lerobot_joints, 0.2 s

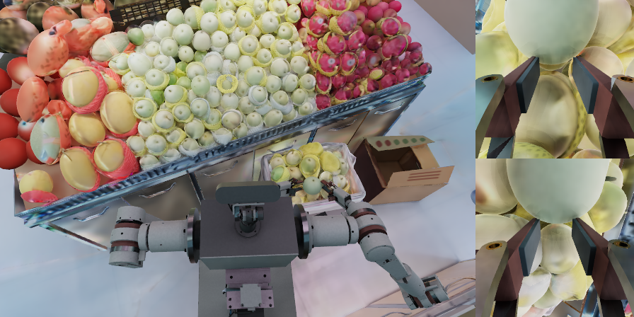R joints 65 -51 -88 -95 87 26 -152, 368 -440 780, 74 35 -58, 50 29 81, 33. L joints -88 -115 153 -60 19 23 48, 381 -316 756, 37 -77 -51, -71 13 -70, 34. Camera -199 24 2222, 46 0 -89, -3 -100 -2
{"right_j1.pos": 64.6, "right_j2.pos": -50.6, "right_j3.pos": -87.6, "right_j4.pos": -95.1, "right_j5.pos": 86.6, "right_j6.pos": 25.7, "right_j7.pos": -151.7, "right_grip.pos": 43, "left_j1.pos": -87.8, "left_j2.pos": -115.2, "left_j3.pos": 153.4, "left_j4.pos": -59.7, "left_j5.pos": 18.8, "left_j6.pos": 22.9, "left_j7.pos": 47.8, "left_grip.pos": 44}

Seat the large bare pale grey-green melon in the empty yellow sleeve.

{"right_j1.pos": 64.9, "right_j2.pos": -49.3, "right_j3.pos": -89.6, "right_j4.pos": -95.2, "right_j5.pos": 87.8, "right_j6.pos": 24.2, "right_j7.pos": -151.6, "right_grip.pos": 44, "left_j1.pos": -88.3, "left_j2.pos": -115.1, "left_j3.pos": 154.8, "left_j4.pos": -59.5, "left_j5.pos": 20.5, "left_j6.pos": 22.5, "left_j7.pos": 45.3, "left_grip.pos": 43}
